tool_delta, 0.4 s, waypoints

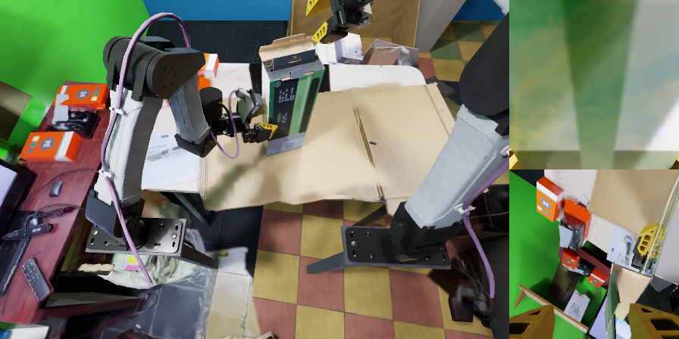R 121 339 504, -57 78 27, 24 48 -85, 43. L 27 559 425, 95 19 27, 27 -1 -96, 60. Camera 742, -3 90 43, 100 3 0

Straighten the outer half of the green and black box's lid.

R503505504497500501499 L500500500500500500487
